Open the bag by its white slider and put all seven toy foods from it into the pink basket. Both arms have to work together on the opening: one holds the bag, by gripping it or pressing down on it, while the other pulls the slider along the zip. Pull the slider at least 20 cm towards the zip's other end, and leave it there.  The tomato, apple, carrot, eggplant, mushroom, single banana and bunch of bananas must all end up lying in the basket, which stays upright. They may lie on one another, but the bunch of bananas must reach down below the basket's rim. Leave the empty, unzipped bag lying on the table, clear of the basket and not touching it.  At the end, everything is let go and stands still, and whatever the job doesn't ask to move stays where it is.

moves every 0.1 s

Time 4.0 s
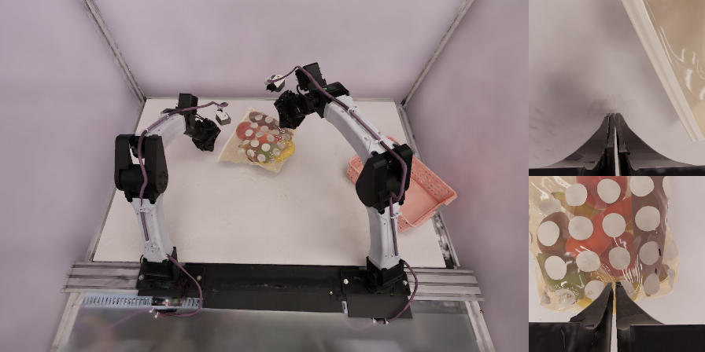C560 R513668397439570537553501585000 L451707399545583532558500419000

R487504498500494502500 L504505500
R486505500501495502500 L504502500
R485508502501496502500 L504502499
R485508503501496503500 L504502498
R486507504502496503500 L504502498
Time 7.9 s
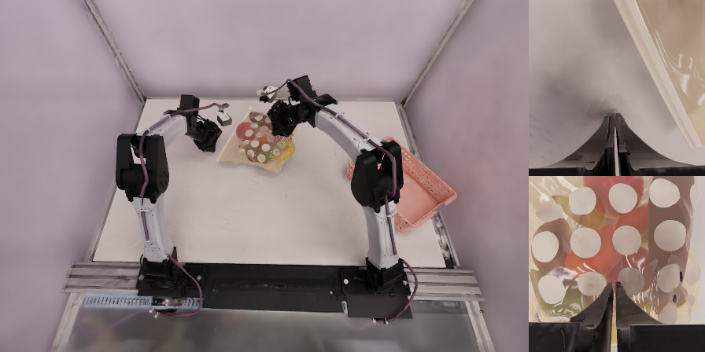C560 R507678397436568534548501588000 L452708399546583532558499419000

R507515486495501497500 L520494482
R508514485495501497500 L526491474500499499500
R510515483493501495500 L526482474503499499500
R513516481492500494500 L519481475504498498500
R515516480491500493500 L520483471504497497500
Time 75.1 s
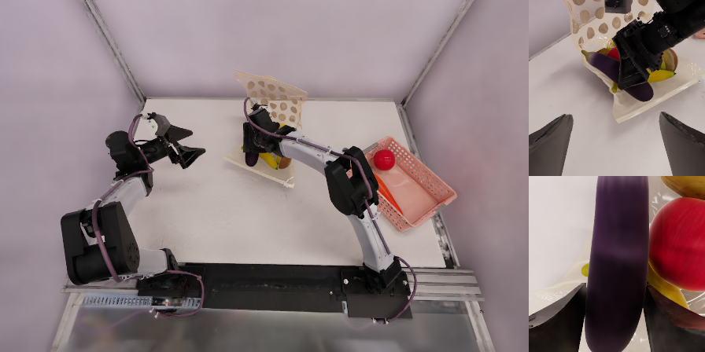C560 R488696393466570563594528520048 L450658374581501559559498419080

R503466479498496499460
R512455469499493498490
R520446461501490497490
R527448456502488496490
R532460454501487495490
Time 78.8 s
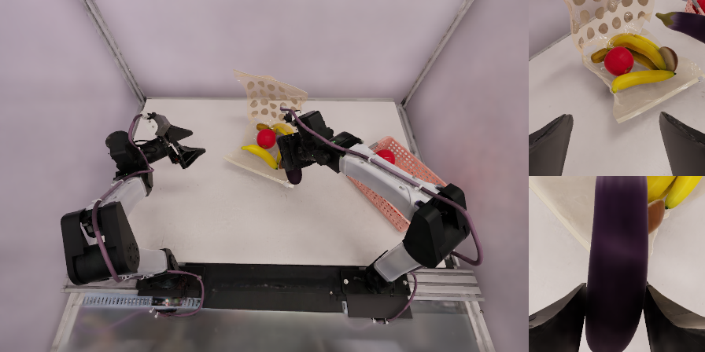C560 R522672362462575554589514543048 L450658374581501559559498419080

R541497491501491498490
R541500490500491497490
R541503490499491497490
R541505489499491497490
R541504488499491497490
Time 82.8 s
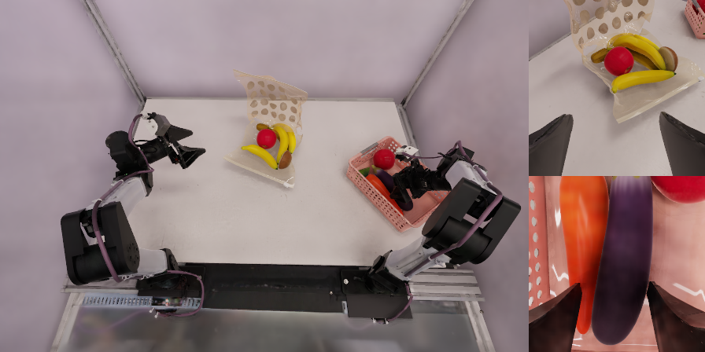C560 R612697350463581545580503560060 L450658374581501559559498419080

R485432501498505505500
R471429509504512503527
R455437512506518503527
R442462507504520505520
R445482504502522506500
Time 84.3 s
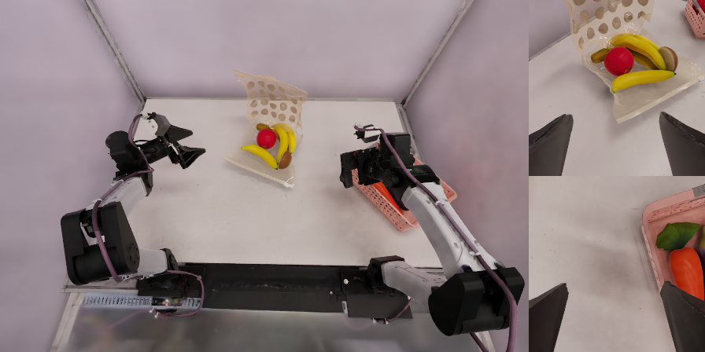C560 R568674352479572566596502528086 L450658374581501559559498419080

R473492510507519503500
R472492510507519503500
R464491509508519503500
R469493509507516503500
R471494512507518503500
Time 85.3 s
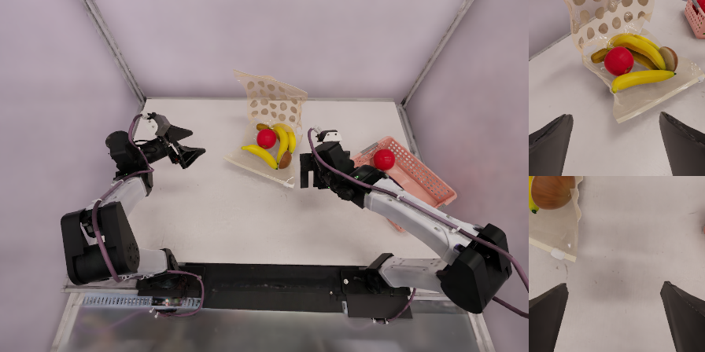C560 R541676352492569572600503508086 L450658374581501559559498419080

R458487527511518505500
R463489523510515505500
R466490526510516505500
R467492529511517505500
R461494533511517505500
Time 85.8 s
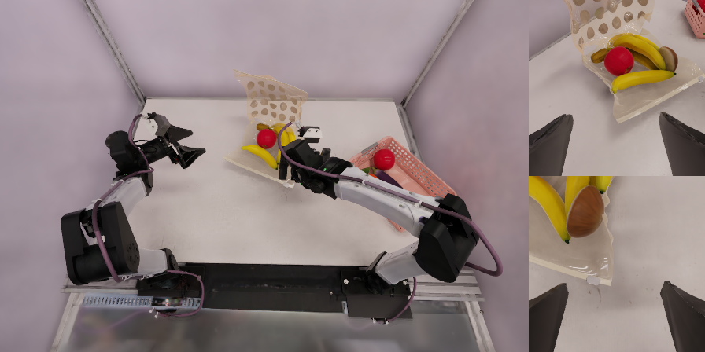C560 R527678359500566575600505496086 L450658374581501559559498419080

R467496527510515504500
R471498529510515503500
R473498533510516503500
R469500538510517503500
R476500529509514502500
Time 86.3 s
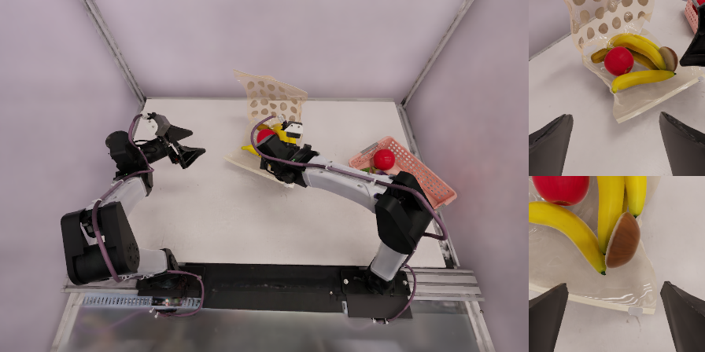C560 R515682369508563578598508483086 L450658374581501559559498419080

R478503527508514501500
R480505527507515500500
R475506533508517500500
R483507524506514498500
R487507518505512497500
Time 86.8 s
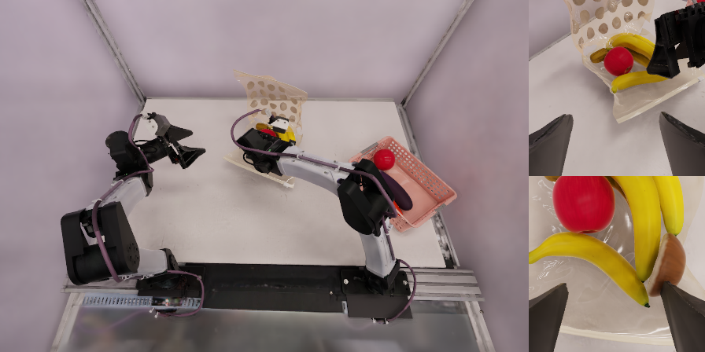C560 R505686379516560578595511472086 L450658374581501559559498419080

R489503515505510498500
R486503517506509499500
R487504516506508499500
R489504513505507498500
R490503511505506499500
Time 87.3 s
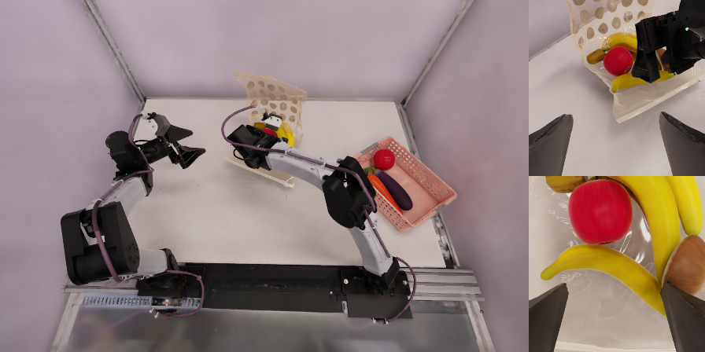C560 R500688385520558579593513467086 L450658374581501559559498419080

R493503509504506498500
R496500507504506497500
R495497508505506498500
R496497507505506497500
R497499506505505497500
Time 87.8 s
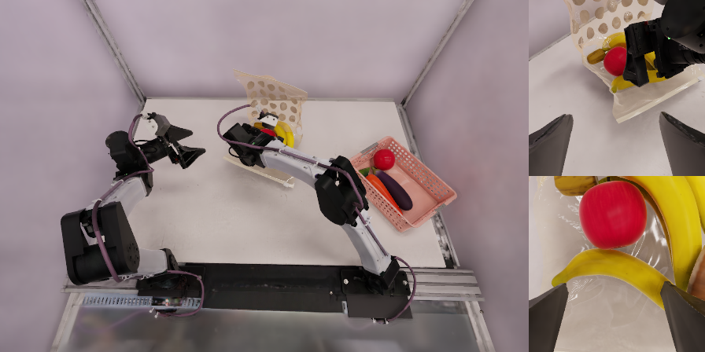C560 R496690387520558579592515465086 L450658374581501559559498419080

R499499505505505497500
R501498503504505497500
R501496502504504497500
R501495502505504497500
R502496502505504497500
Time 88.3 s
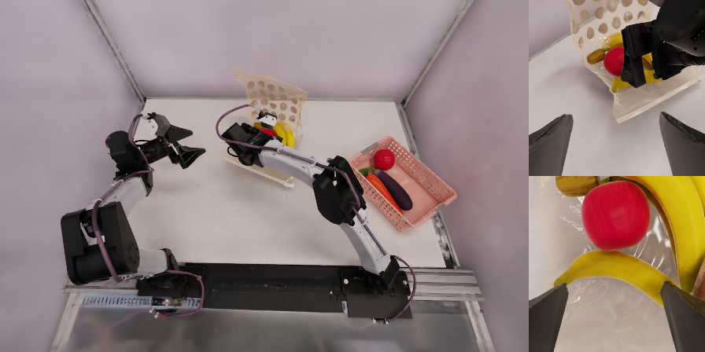C560 R496690388521558579592515464086 L450658374581501559559498419080

R502497501504504496500
R501497501504504497500
R501498500503503497500
R502499499502502498500
R502498500
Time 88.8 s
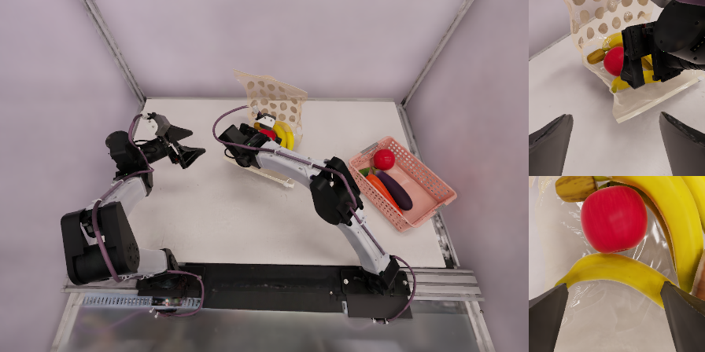C560 R496690388525555580591513462086 L450658374581501559559498419080

R502499501
hold
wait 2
R500503511501499500500
R500505521503498500500
R502512532504498499500
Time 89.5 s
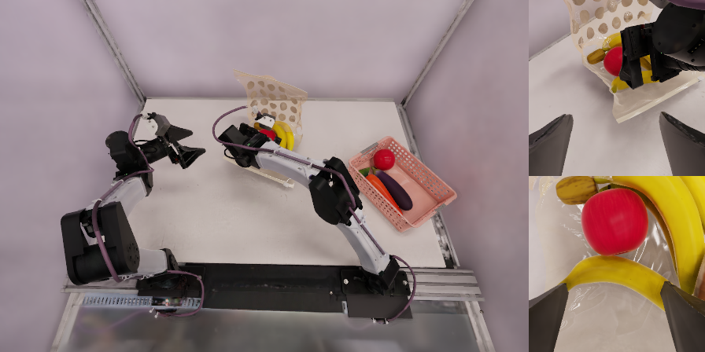C560 R496691389526553581592513462086 L450658374581501559559498419080

R506517542505498498500
R507513537504499499500
R507511535503498499500
R505508532503498500500
R503508532503498501500
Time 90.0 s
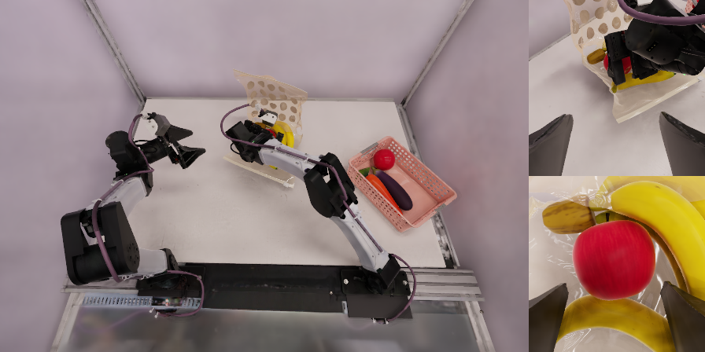C560 R500697400528550582592511462086 L450658374581501559559498419080

R507513532
R506512524
R502506516
R498501509499497502460
R497499506499497502460
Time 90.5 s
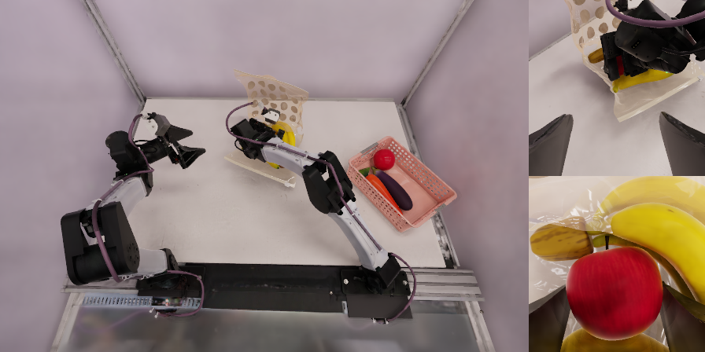C560 R502701406529549582591511461075 L450658374581501559559498419080

R497491501498498501460
R499485497497498500460
R498471491497497500460
R496460485497497501460
R498457474495493501490
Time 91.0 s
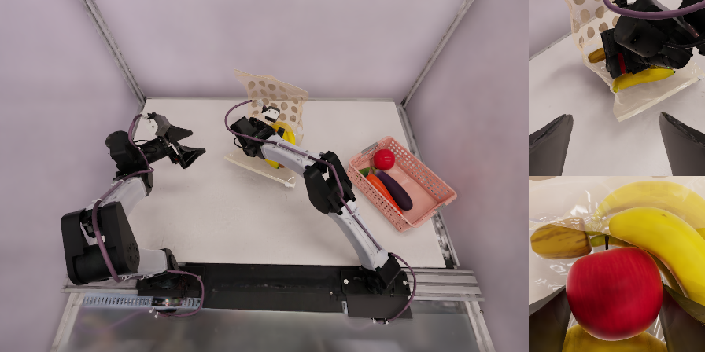C560 R503699404531552580592506461074 L450658374581501559559498419080

R500449466494490502490
R501445459493487503490
R505452455492486502490
R508465453490485500490
R511478450488485498490
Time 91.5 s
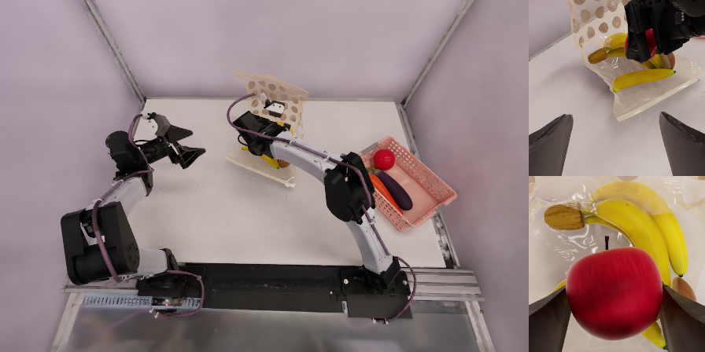C560 R506683391523557579595504469074 L450658374581501559559498419080

R508487460489487498490
R508486459489488498490
R509484458490487499490
R512484453489487498490
R510482457490488499490
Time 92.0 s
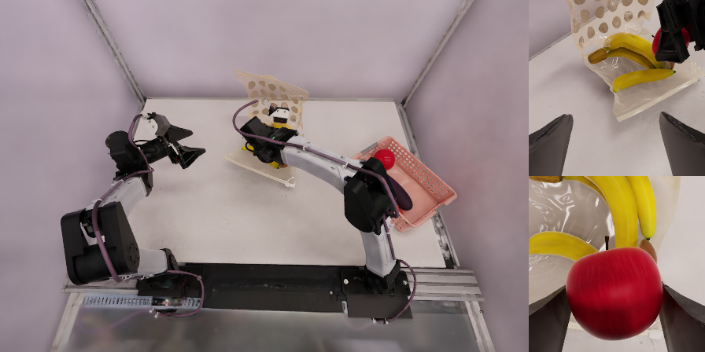C560 R511679378518565574598497479074 L450658374581501559559498419080

R506480465493489500490
R505485469494491500490
R506490471494491500490
R505491474495492500490
R504490478495493501490
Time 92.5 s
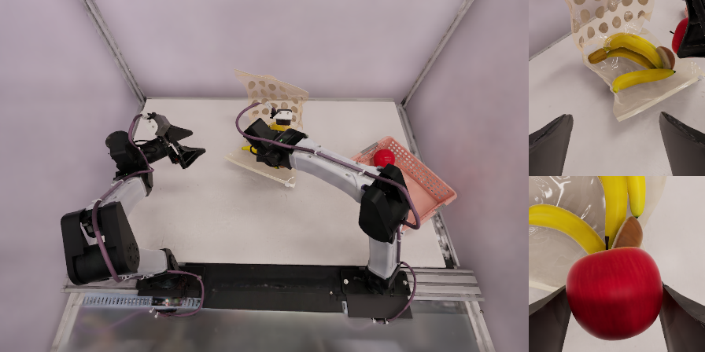C560 R513675370514568572599495486074 L450658374581501559559498419080

R503490481496494501490
R503491482496494502490
R503492482497494501490
R503491481497494502490
R502491482497494502490
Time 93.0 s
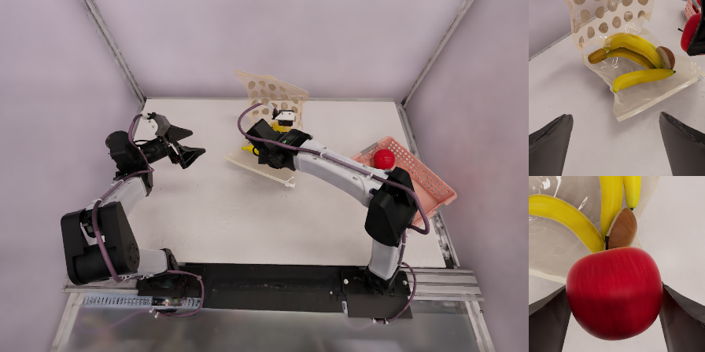C560 R514672367513569571599495488074 L450658374581501559559498419080

R501493485497494502490
R500496488497495501490
R500498490497495501490
R500499490498495501490
R499498491498495501490
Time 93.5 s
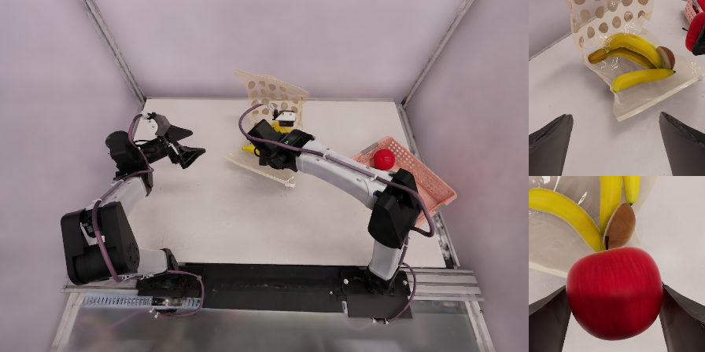C560 R515672365511570570599494490074 L450658374581501559559498419080

R499497493499496502490
R497495497500497502490
R498497499
R498500501
R498502501
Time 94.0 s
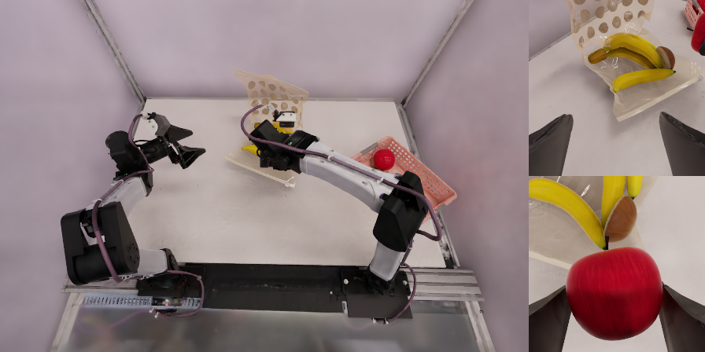C560 R515671363508571570600495493074 L450658374581501559559498419080

R499501502
R499500502
hold
hold
hold
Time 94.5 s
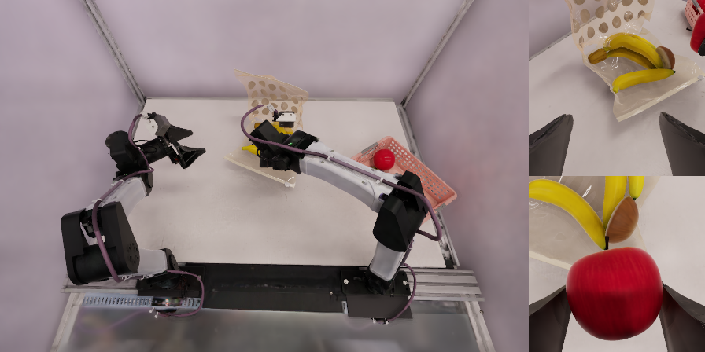C560 R514671363508571570600496493074 L450658374581501559559498419080

R511502498497496499490
R523503496495491498490
R537503494493489498490
R545497496493489498490
R546495498494489499490
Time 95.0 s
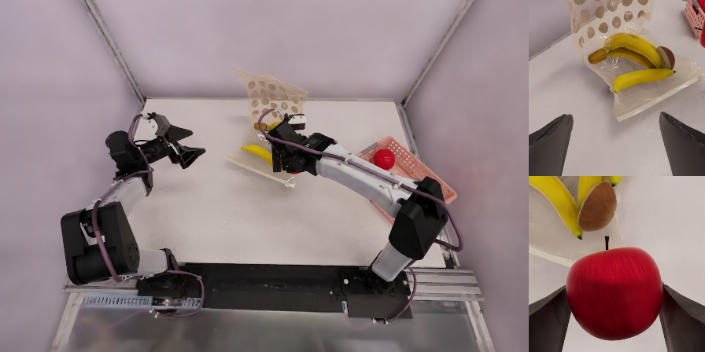C560 R525672361504575566600493502074 L450658374581501559559498419080

R530497498496490499490
R530501496495490498490
R532503496494490498490
R541504495493490498490
R535501497494493499490
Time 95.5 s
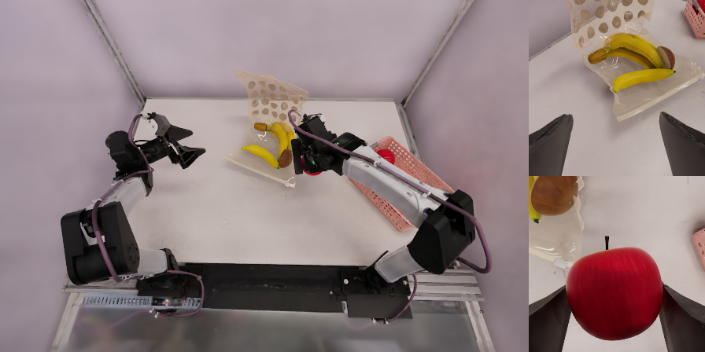C560 R540672359501579561599491511074 L450658374581501559559498419080

R533500496495491499490
R533502494494490498490
R542506491492489497490
R534504494493492498490
R534503492493491498490
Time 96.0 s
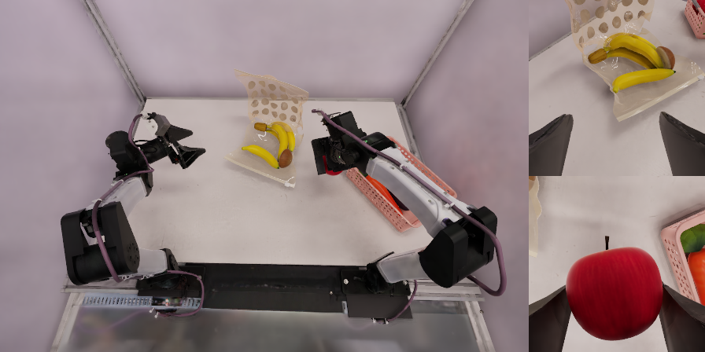C560 R554671359498582558598489519074 L450658374581501559559498419080

R534505490492490498490
R543507487490489497490
R535506489492492498490
R533505488492490498490
R533506487491489499490
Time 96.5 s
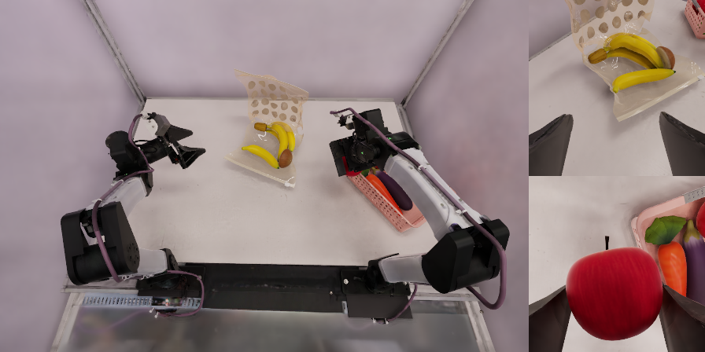C560 R568672358496585553596487527074 L450658374581501559559498419080

R540506487490488499490
R534506488491491499490
R531505488492490499490
R530504488492489500490
R537503489491489500490
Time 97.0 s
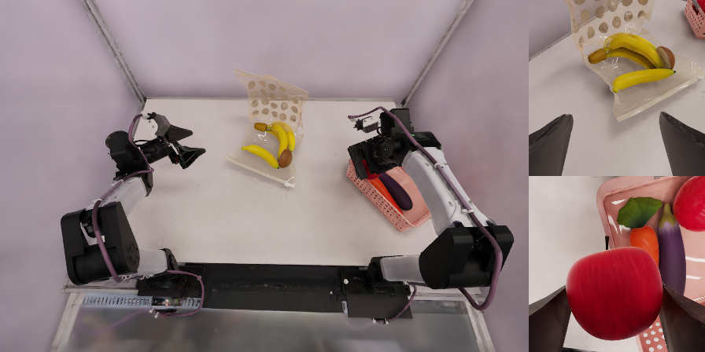C560 R583673355496589546593486534074 L450658374581501559559498419080

R531502491493492500490
R529501493493490500490
R530500495493489501490
R537500495492489501490
R532500496493492501490
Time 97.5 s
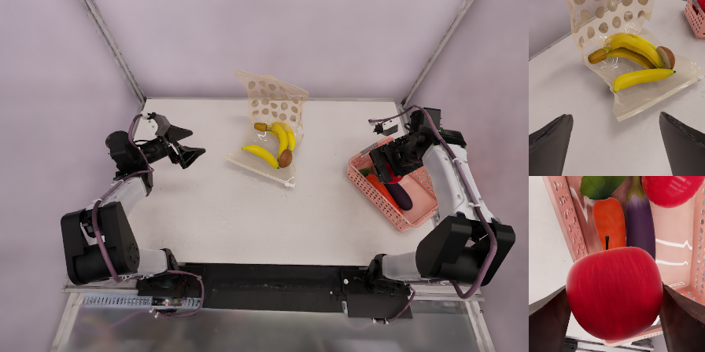C560 R599674352497592540590485540074 L450658374581501559559498419080

R529501495492491501490
R529501494492490502490
R537501494492490502490
R531502494493493502490
R529503496493492502490
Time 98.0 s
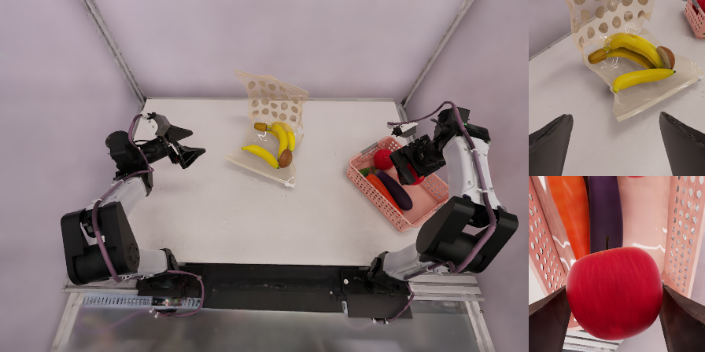C560 R614674351498594533587485547074 L450658374581501559559498419080

R529504498494491502490
R537504500494491502490
R533504498495494502490
R529512500496495502490
R525521502498496502490
